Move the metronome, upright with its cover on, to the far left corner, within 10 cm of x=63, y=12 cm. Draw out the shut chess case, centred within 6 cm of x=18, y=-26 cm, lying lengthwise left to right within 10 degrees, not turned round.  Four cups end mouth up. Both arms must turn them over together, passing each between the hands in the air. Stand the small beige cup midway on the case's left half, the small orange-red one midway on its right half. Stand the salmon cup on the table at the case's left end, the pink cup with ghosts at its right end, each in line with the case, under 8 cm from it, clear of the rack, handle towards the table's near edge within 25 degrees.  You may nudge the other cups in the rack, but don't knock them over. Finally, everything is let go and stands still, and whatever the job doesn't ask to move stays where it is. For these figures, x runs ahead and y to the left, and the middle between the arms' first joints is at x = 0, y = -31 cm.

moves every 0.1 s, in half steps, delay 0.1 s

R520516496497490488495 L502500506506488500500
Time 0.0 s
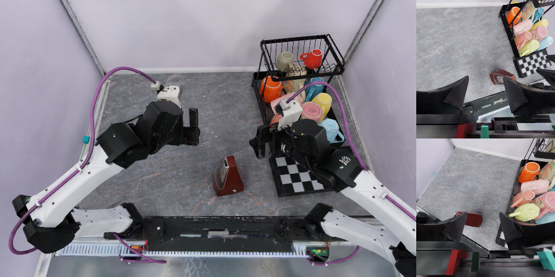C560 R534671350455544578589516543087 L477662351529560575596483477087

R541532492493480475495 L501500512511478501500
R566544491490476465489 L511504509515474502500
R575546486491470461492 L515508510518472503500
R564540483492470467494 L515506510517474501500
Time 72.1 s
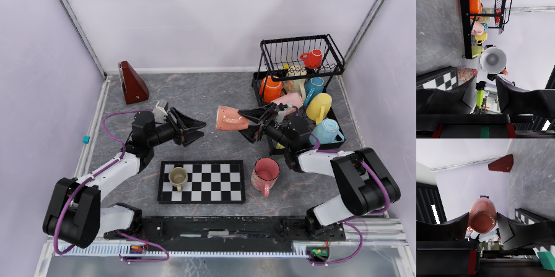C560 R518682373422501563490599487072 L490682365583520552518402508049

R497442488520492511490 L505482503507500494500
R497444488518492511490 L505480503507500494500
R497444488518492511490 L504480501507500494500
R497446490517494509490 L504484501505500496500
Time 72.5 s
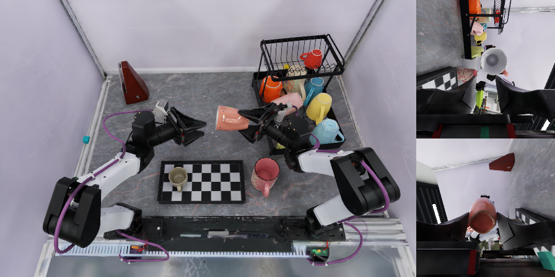C560 R518681373422499562489599487071 L490682365583519553517402507049

R498452494517496508490 L502488501
R499460498514498506490 L500494500
R500466500512500505490 L500494500
R501472502509500503490 L500496500
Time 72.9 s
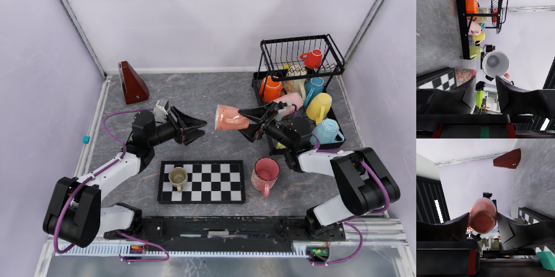C560 R518677371420494560486599492071 L491680365583517553516401506049

R501480504507502502490
R501486504
R501496504
R501502504
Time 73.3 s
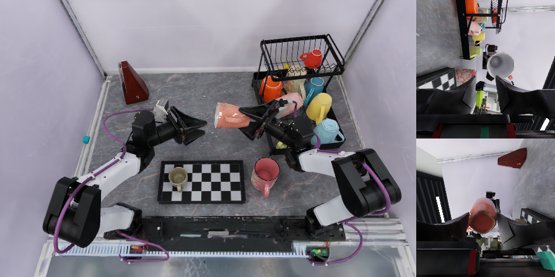C560 R518674371420491559485599495071 L491680365583517553516401506049

R501504504
R499506504
R499506504
R501504504
R501504504
R501506504
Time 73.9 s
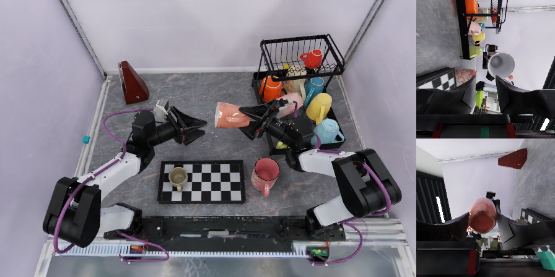C560 R518674371420490559485599496071 L491680365583517553516401506049

R499506502
R501504502
R498504501
R500506500
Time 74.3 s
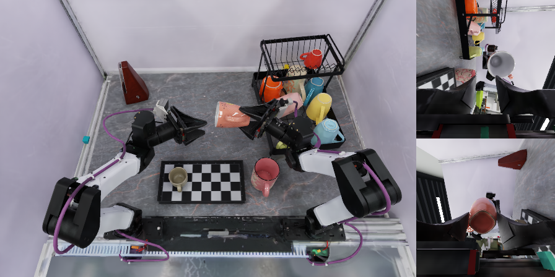C560 R518674371421490560485599496071 L491680365583516553516401506049

R498506501
R501504502
R500504500
R500504500 L510496499502516499500
L522494496501532498500
L529494512501542498500
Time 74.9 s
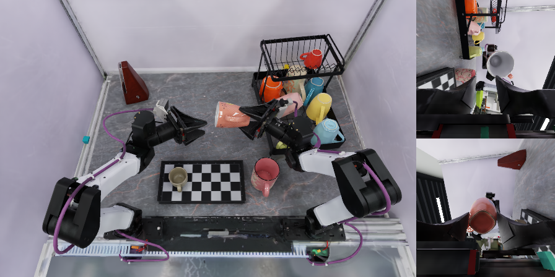C560 R518674372421491560485599495071 L491680365584516551516401505049

L533494528501544498500
L532496537503536497500
L532496538505528496500
L536500523505520496500
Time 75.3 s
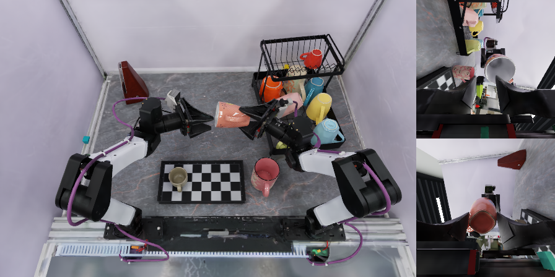C560 R518674372421491560485599495071 L497680369592516536516401505049

L543502510506516498500
L543502498506512498500
L546500493506512498500
L537502497506506498500
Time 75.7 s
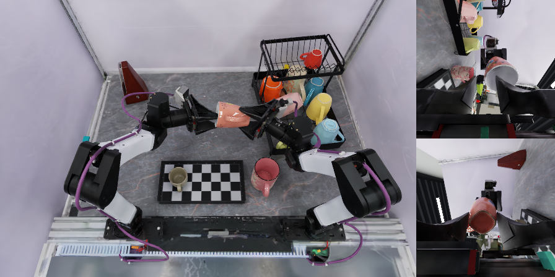C560 R518674372421491560485599495071 L503681371594516530515401504049

L528504504504504499500
L517502509
L510500512
L504500513502498499460
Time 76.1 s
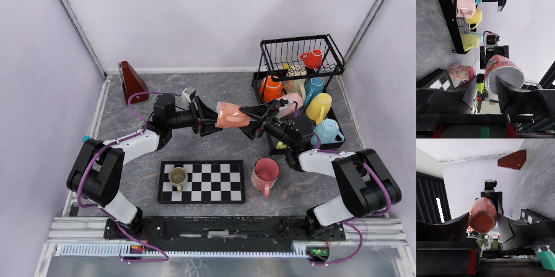C560 R518674372421491560485599495071 L507681369595516527516401502049

L504500513502498499460
L503500512501500498462
L503500512501500498489
L503498510504500499491
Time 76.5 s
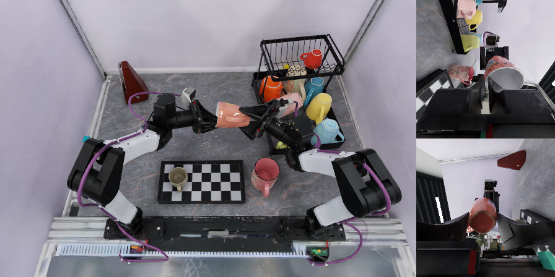C560 R518674372421491560486599496071 L507681370595516527515401504009

L502496508506500498492
R499500498495498504490 L500494506508500500492
R499500498495498504490 L499494504508500500492
R498500499495498504490 L499494504508500500492
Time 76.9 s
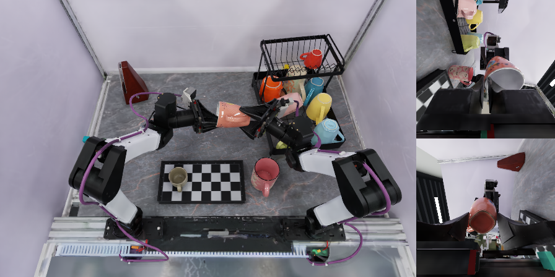C560 R518674372421491561486599497071 L507682370595516527515401505008

R498500499495498504490 L499496502508500500492
R498500499494498502490 L499496502508500500492
R498500499494498502516 L501496502506500500492
R498500499494498502516 L501496502506500500492
R498500499494498502515 L501496502506500500492
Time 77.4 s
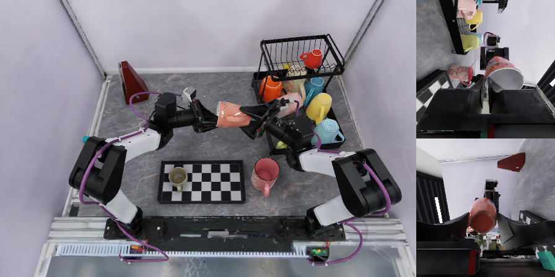C560 R518673372421490561483598494085 L507682371595515527516401501007

R499508498 L500494500498500499493
R499508498505500494500 L499494498491500498493
R498508499506500492500 L499496498491500497493
R499508498506500492500 L499496498491500497493
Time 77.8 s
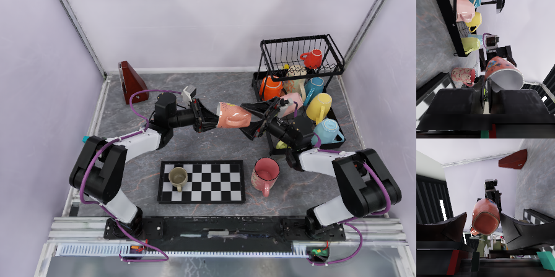C560 R518673372421490561482598492086 L507682371595515528516401497007

R496506493507496494500 L501496496491500498493
R494504487505492496500 L501496496493500498493
R514510475503492495500 L500502494494502502493
R536516466501492496500 L498508494
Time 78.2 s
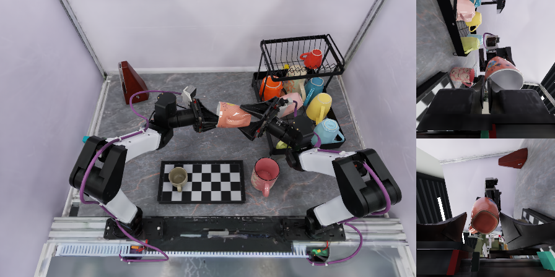C560 R518673371420490559484598494086 L507682371595515528515401500007

R564530469500500492500 L485514500500500508493
R583550471495506489500 L474520505506498513493
R566550476495506489500 L474520504508498514493
R562550496494512481500 L458522514516494520493
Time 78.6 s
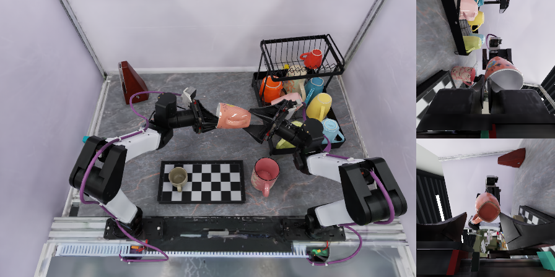C560 R527674368419491559486599496087 L506684371594518528518402502007

R563548515495516474500 L448520522524490526493
R567534537497520468500 L441518526531490535493
R566518555500524465500 L441510526536490537493
R544508550501518468500 L453502518532496532493
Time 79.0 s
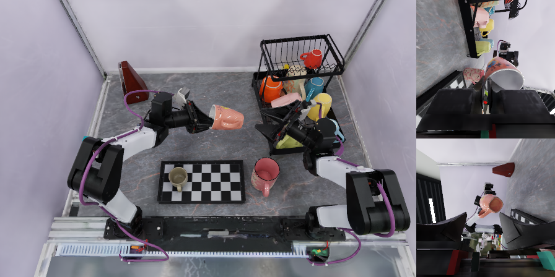C560 R537676371425497566496600500087 L500689375590528533530405498007

R543496548502518466500 L453504510531498535493
R548496544502518464500 L448512507528500538493
R550498542499518467500 L449512505525500534493
R556486540502520466500 L446508501525502534493
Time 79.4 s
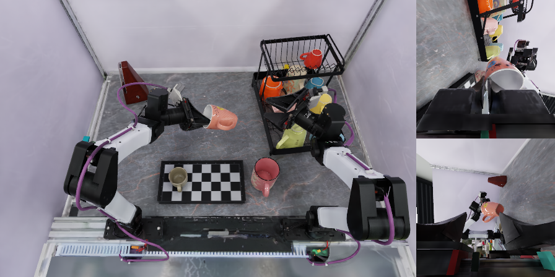C560 R542670379429503571511599507087 L494692378584538539545412488007

R556486534502522466500 L443506498525504536493
R557484529503522468500 L446504495523506535493
R561476536506522465500 L439502493523508537493
R565478543505524461500 L436504490522510539493
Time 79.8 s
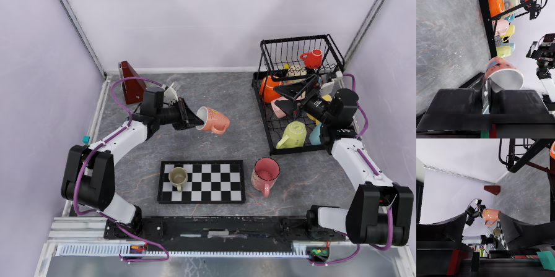C560 R549662384436507576526596513087 L487695379577547543559421481007

R556488540502522466500 L444504485518510534493
R557504552499522463500 L438504481518512539493
R559526566494522458500 L434504476518514541493
R554534563491520463500 L443500475515514535493
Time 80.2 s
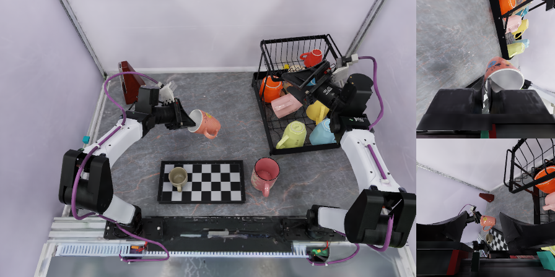C560 R556653389444509582542589519087 L479697379569557545571434474007

R558538568491520461500 L437500471515516537493
R560540570491518457500 L433500465511520538493
R554538563491516463500 L442500467510518535493
R560542568491516457500 L434500461509520537493
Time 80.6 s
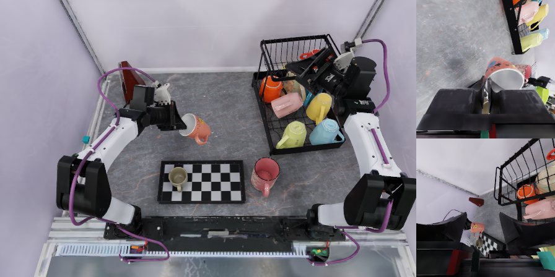C560 R562652400451517586559579517087 L471698377561565545579449466007

R563548567490516453500 L430500454507524539493
R556542554491514461500 L441498457505522532493
R563546557489514457500 L436494452504526536493
R569552557486514452500 L431496443501530539493
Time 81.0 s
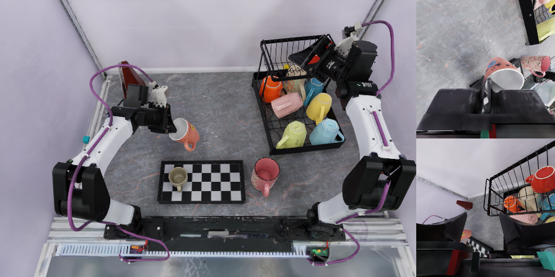C560 R568653409459524588573567515087 L463698374553573544584464459007

R578550567486514446500 L422494433500536544493
R582556567484512440500 L414494427500540548493
R583566557481510441500 L412504420497544547493
R583570548478508440500 L411512416495546545493
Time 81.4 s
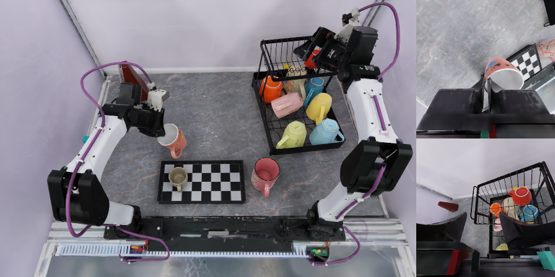C560 R577655421471534589589544512087 L451697368542582539582485445007

R567564530478508454500 L430516427493538533493
R566562524479506456500 L432522424490536530493
R565560523479506456500 L433530420487536527493
R561552522482504461500 L439534420484532523493
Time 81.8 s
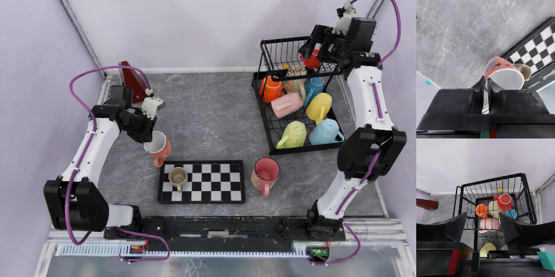C560 R583658427479542588596527510087 L442697364535587536576497435007

R562558526482504461500 L438548416482530522493
R559562524481504464500 L447554413479528521493
R552554522483504470500 L458552421480524516493
R543556519485504477500 L468552428479520513493
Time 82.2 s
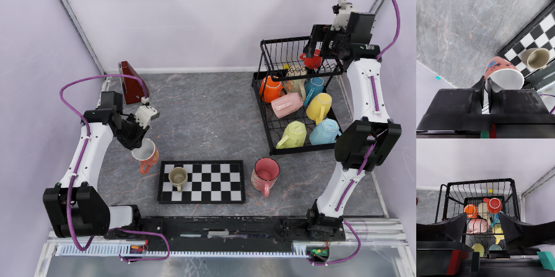C560 R590661433487548587599508510087 L432701358528591532568505427007

R535556513485504484500 L479552435481516508493
R531552512486504487500 L484554438480514504493
R526544511489506491500 L487548443482510503493
R524540505490506495500 L494540450484508501493
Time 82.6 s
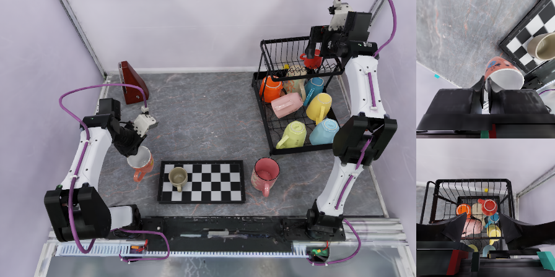C560 R592664435490551586599503510087 L429705354526592528565504424007

R521534500491506497500 L497536455485508500493
R520532498491506497500 L498538452484506501493
R518532499491506498500 L500538450483506499493
R518532499491506498500 L500538450483506499493
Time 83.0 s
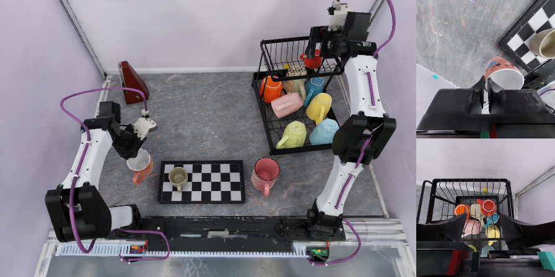C560 R592665435491551585600501510087 L429708353526593527564504424007

R515532500491504498500 L502536449483506499493
R512528499492504500500 L500530452483506499493
R505520496494502500500 L501526454485506498493
R501510496 L502522456485506498493
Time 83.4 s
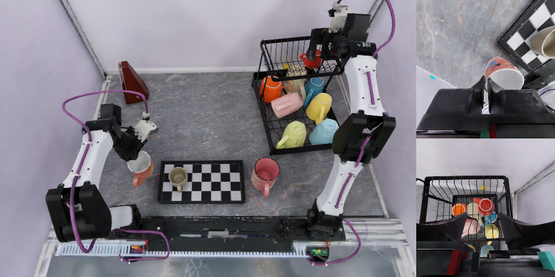C560 R594668435493554584600501508087 L428709353526593526564503423007

L502522456485504498493
L502522456485504498493
L501522454485504498493
L502520458485504498493
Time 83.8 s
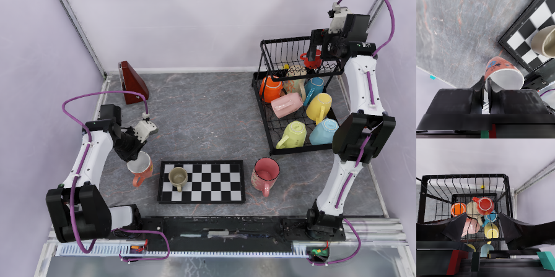C560 R595669435493554584600501507087 L428710352526593525564503423007

L505512467487504498493
L504506478491502498493
R498494499 L505502488
R498492501 L504502493
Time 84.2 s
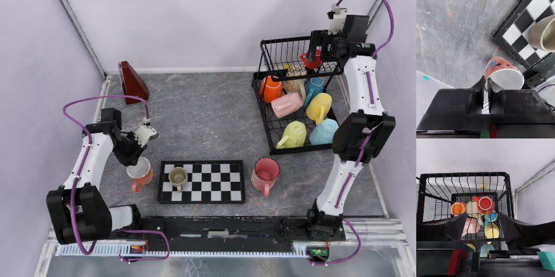C560 R595670435493555583600501507087 L428712347526594520563499422007

R498492501 L503500497
R500492500
R500492500
R500492500
R502506508496508501500 L501506504502502499493
R505520515492516500500 L498514507502504501493
R504536528487518500500 L498522507
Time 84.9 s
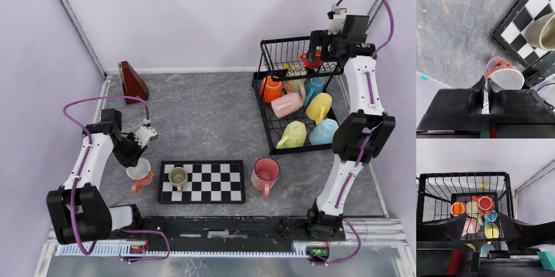C560 R595670435494556583600501506087 L428712347527595519563498422007

R497552540484516501500 L498524509
R490566545482510501500 L497524511504502501493
R487570539480506504500 L497522511
R490558530484504503500 L497518511502502501493
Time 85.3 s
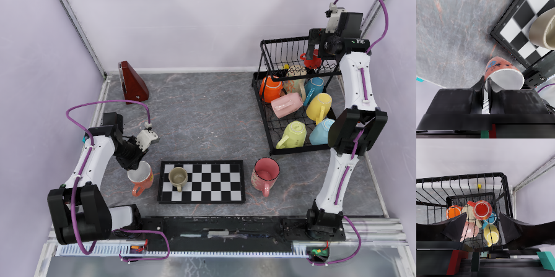C560 R596676441500560580600500500087 L428716345527595518562497421007

R492544523488504501500 L497516511
R494536516490504503500 L497510511
R496532514492504502500 L497510509
R497526511494502502500 L497508509500502500523
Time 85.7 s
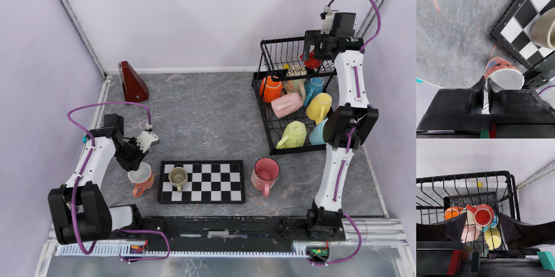C560 R595680444500563578600500500086 L428717345527595518562498421007

R498522507 L497506509500502500523
R498518507 L497506509500502500521
R498518507 L497506509
R498518507 L497506509
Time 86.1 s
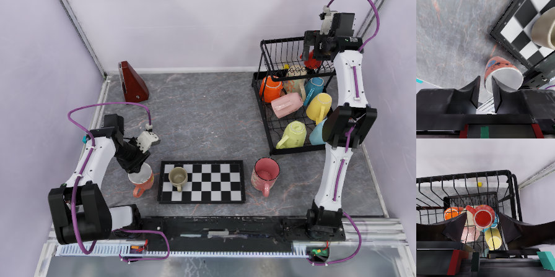C560 R595681444500563577600501500086 L428718345527595518561497421029

R498516507 L498502509
R498516507 L500500508
R499512502498502501460 L501498502
R500506500498502501460 L501498498500500500500
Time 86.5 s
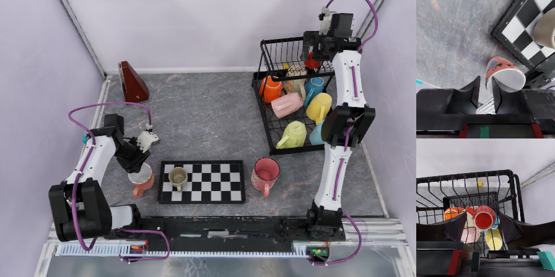C560 R595682445500564577600501500080 L428719346527595517561497421029

R499500498500502500460 L502492493498500499500
R498498499500502500460 L501484489496498499500
R498498499500500500460 L503472489
R498498501500500500460 L501460489
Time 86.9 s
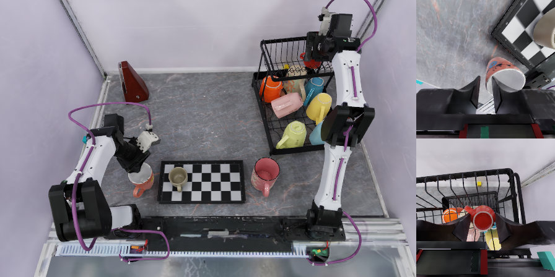C560 R595683445501564576600501499062 L428718345527595516561496421029

R499488502504500499490 L505448494498498499500
R499478502506500500490 L507440496499498496500
R499458504512500499490 L516438497502498491500
R500436506518500499490 L525438499502498487500
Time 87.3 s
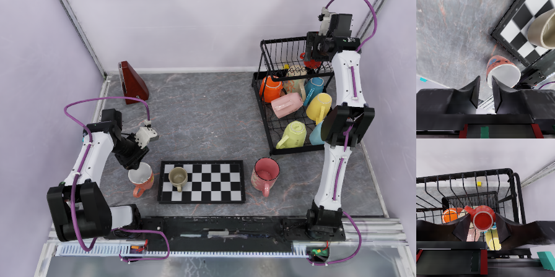C560 R595683445501564576600501498062 L428712347528595517561497421029

R499406504527500498490 L534446501503498482500
R499376504535500498490 L540450503504498478500
R497372505537500497490 L537460499503498480500
R494348502542500500490 L541464498502498479500
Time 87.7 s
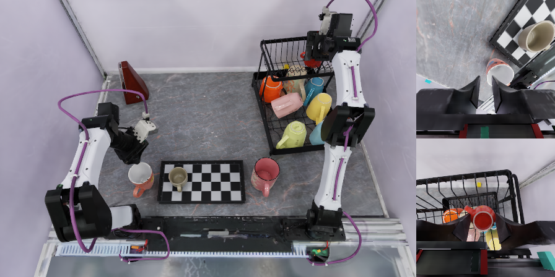C560 R595681446501563578600501498062 L431706349534592520560495420029

R491336498546500501490 L542466500502498479500
R487340498545500503490 L544466502502498479500
R473338493547498509490 L547462505504500478500
R457342490547498517490 L552460508503500476500
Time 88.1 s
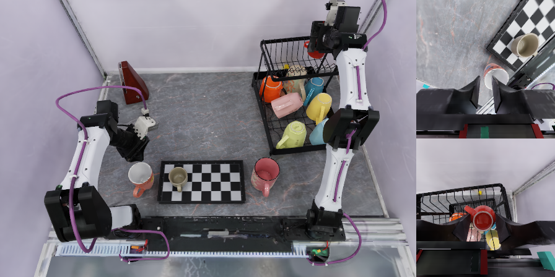C560 R595668446502553585600502496062 L435703350542588522560491421029

R453358489543496519490 L548464507503500476500
R434370482539494526490 L548464509503500476500
R421380480539490532490 L550464508505500474500
R420396478532490532490 L547464511506500477500
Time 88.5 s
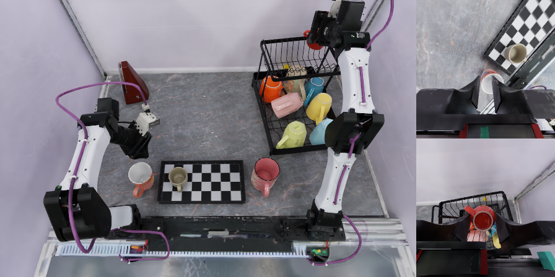C560 R589656444499543590599513495062 L441699352551583523559486420029

R412398472532488537490 L548462515507500475500
R409394468534488538490 L549460517507500475500
R415402465532488537490 L547460517508500477500
R412400457530486539490 L549458519508500477500
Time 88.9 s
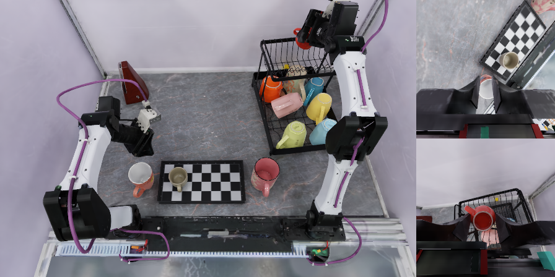C560 R579654440492539592596527497062 L446697353558578525558482420029

R411396453531486541490 L551458518509500474500
R420404455530486539490 L547460519508500477500
R418410447528484540490 L549458519509500474500
R417410443527484542490 L549456519509500474500
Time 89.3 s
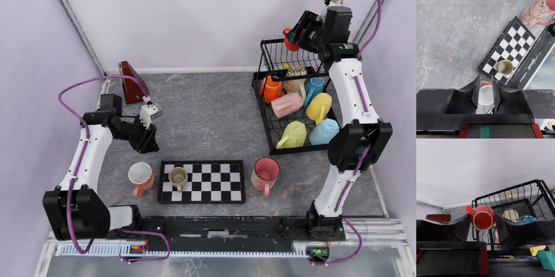C560 R566650434482533593589545502062 L451693356565571527556479420029

R425416445526484538490 L547456517509500474500
R423416437525482541490 L549456517509502474500
R424416433525482543490 L551454516509502474500
R431422435522482539490 L550456514509502474500
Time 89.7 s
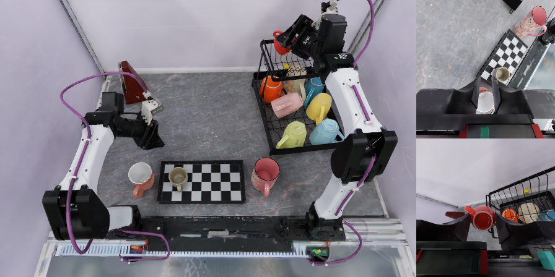C560 R557648427474528592581558505062 L455690358571564529554476419029

R429424429521482542490 L550456514509502474500
R430426425521480542490 L550456514509502474500
R436436425520482540490 L547460511509502474500
R437434421518480541490 L548460509507502475500
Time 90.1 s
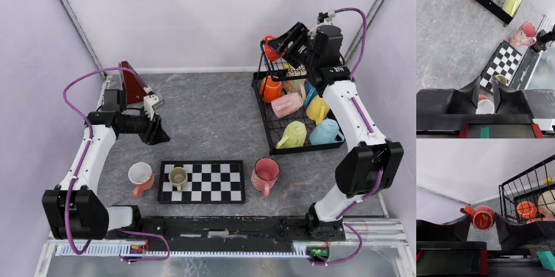C560 R547647416463522590567573509062 L462685361578555531551474418029

R438432418521478542490 L547462505507502473500
R444434423520478540490 L547466503505504476500
R439440420519476542490 L549466502507504475505
R434444419518474547490 L551462504507504473505
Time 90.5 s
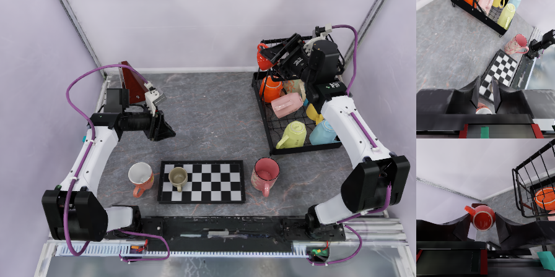C560 R540646407456516588555583512062 L466682363582547532549471418030

R445450435518478539490 L542468500506504477500
R441460442516474541490 L542464500506504477500
R438466452515474545490 L542462502508504477500
R430486454510470549490 L548462500507504475500
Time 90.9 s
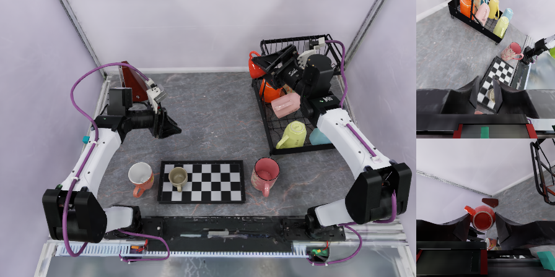C560 R532647400447508584538591515062 L471679365586539533546469417033

R422498454506466550490 L548462500509504474500
R442480465512472540490 L537466499506502479500
R446490466507472539490 L535464500509502481500
R446500460506472540490 L535462500509502481500
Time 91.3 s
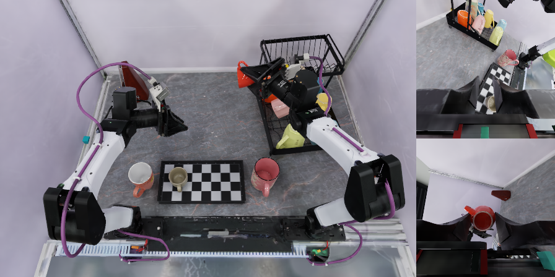C560 R522653395437500578517597514062 L476677366590530533542466416033

R457496461506476534490 L530470497508504483500
R452506450502472535490 L532468497507504481500
R456506442501470537490 L533468499507504481500
R466496448505474532490 L530474495506504484500
